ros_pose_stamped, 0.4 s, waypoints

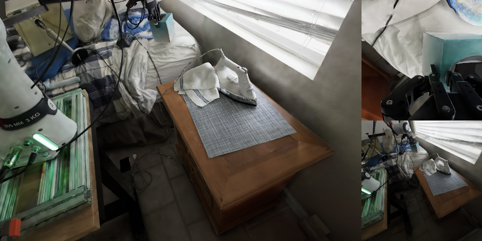R 562 604 438, 20 20 -96, 64 71 28, 18. Camera 280 -503 815, 18 65 -74, 91 -39 -12
pose: {position: {x: 0.5622, y: 0.6039, z: 0.4381}, orientation: {x: 0.357, y: 0.923, z: 0.130, w: 0.058}}
gripper: {position: 0.0176}

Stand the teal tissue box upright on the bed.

pose: {position: {x: 0.5653, y: 0.6070, z: 0.4201}, orientation: {x: 0.346, y: 0.930, z: 0.114, w: 0.043}}
gripper: {position: 0.0171}
